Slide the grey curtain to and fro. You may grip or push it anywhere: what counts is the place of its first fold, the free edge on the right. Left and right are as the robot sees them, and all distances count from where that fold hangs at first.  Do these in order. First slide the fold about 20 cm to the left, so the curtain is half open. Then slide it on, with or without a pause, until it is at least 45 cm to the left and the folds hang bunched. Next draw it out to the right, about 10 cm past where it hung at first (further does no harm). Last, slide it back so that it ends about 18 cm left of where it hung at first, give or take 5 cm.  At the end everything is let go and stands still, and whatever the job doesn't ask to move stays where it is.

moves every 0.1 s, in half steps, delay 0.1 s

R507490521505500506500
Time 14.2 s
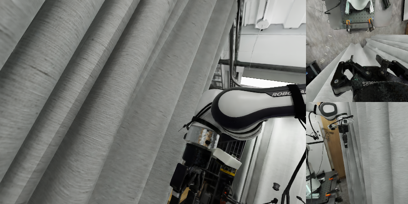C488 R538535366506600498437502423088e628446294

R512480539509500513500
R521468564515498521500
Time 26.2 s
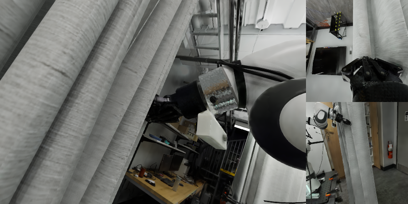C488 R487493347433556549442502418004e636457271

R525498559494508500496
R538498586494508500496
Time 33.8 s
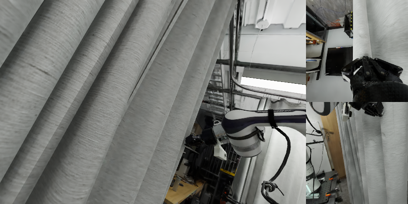C488 R534493444435557550440501420004e640449317

R468498424
R469498429
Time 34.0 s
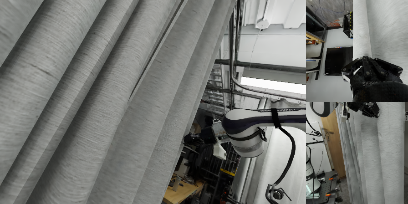C488 R532493440435557549441502420004e640448315

R470498429
R473498434
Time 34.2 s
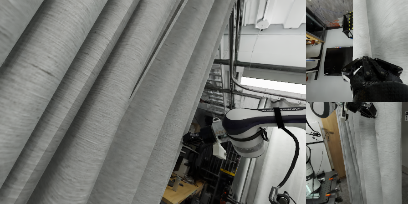C488 R530493436435557549441502420004e640448312

R478498446
R482498455
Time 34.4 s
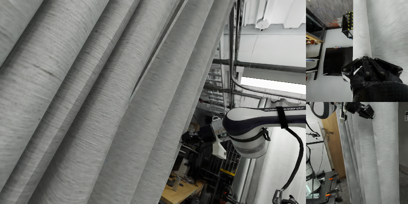C488 R528493431434557549441502419004e640448310

R486498463
R489498468
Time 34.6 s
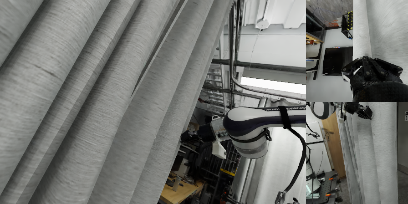C488 R526493428434557549441502419004e640448308

R489498472
R491498473
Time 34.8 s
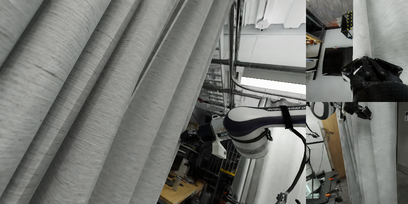C488 R525493426434557549441502419004e640448307

R491498474
R491498474
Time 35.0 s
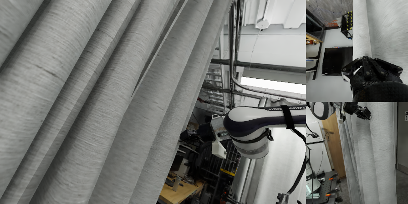C488 R525493425434557549441502419004e640448307

R493498479
R496498484
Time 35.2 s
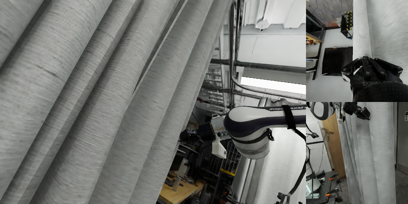C488 R524493424434557549441502419004e640448306

R499498489
R498498491
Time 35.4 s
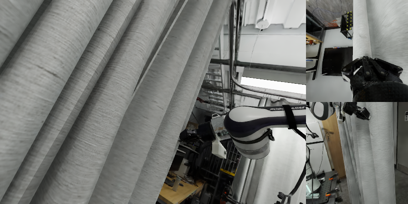C488 R524493423434557549441502419004e640449305

R498498493
R499498496
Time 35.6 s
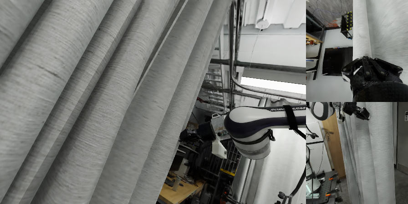C488 R524493422435557550440501420004e640449305

hold
hold
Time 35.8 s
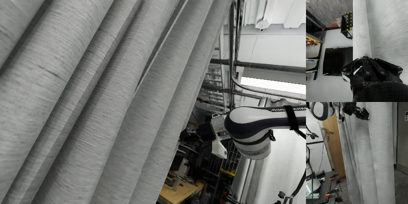C488 R524493422435557550440501420004e640449305

hold
hold
